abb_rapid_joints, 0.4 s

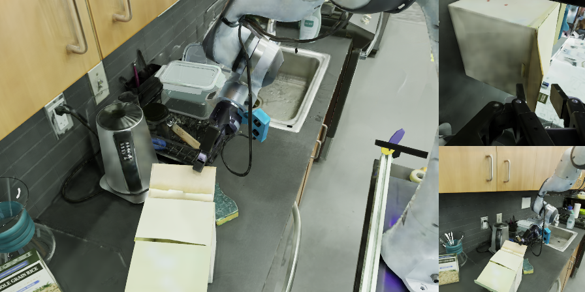R joints 8 30 -34 -127 74 96 -78, 487 16 186, 14 89 -44, -12 46 88, 36. Camera 241 528 801, 26 -67 -69, -93 -36 0
MoveAbsJ [8.3,29.6,-33.7,-127.2,74.5,95.8,-78.4], vmax, fine, tool0;
g_MoveTo 36.1;

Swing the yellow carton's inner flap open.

MoveAbsJ [9.3,22.9,-35.8,-127.9,66.3,99.4,-78.4], vmax, fine, tool0;
g_MoveTo 51.3;
